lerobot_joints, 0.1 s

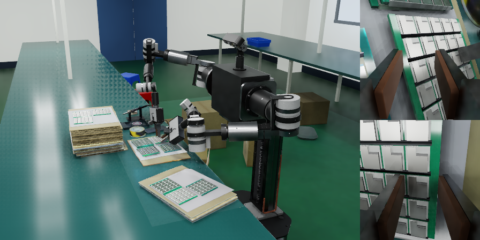R joints 10 54 -24 -110 96 57 67, 362 -314 31, 1 23 -97, 4 -97 -23, 25. L joints 5 116 12 -81 143 -57 56, 359 -222 36, 46 -62 -64, -24 -78 58, 24. Camera 938 1681 882, -32 -88 -34, -94 34 0
{"right_j1.pos": 10.1, "right_j2.pos": 53.6, "right_j3.pos": -24.2, "right_j4.pos": -109.9, "right_j5.pos": 96.3, "right_j6.pos": 57.4, "right_j7.pos": 67.3, "right_grip.pos": 33, "left_j1.pos": 5.3, "left_j2.pos": 116.2, "left_j3.pos": 12.1, "left_j4.pos": -81.3, "left_j5.pos": 142.5, "left_j6.pos": -56.7, "left_j7.pos": 56.3, "left_grip.pos": 33}

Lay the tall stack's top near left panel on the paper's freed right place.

{"right_j1.pos": 10.0, "right_j2.pos": 53.6, "right_j3.pos": -24.4, "right_j4.pos": -109.9, "right_j5.pos": 96.1, "right_j6.pos": 57.0, "right_j7.pos": 67.4, "right_grip.pos": 30, "left_j1.pos": 5.8, "left_j2.pos": 116.2, "left_j3.pos": 12.2, "left_j4.pos": -81.3, "left_j5.pos": 143.1, "left_j6.pos": -56.7, "left_j7.pos": 56.2, "left_grip.pos": 30}
